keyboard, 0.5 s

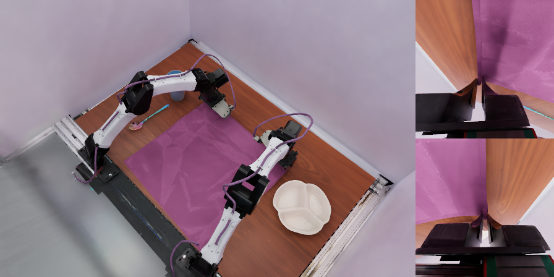R 320 1149 560, 21 96 19, 72 -29 63, 8. L 18 1161 897, 27 93 25, -69 36 -62, 9. Camera 1192, 0 86 51, 100 0 0

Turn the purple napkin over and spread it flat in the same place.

R> d14 r72 w16 i10 l11 x8 L> d14 r83 w19 i11 l12 x9
